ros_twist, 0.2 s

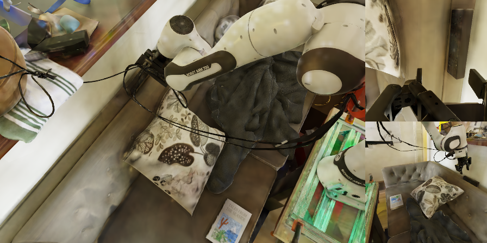R 783 30 377, 39 -1 -92, 92 5 39, 65. Camera 340 496 1188, 25 -37 -89, -83 -55 0

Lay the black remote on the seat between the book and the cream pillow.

twist: {linear: {x: 0.087, y: -0.005, z: -0.034}, angular: {x: -0.01, y: -0.06, z: 0.00}}
gripper: {position: 0.065}
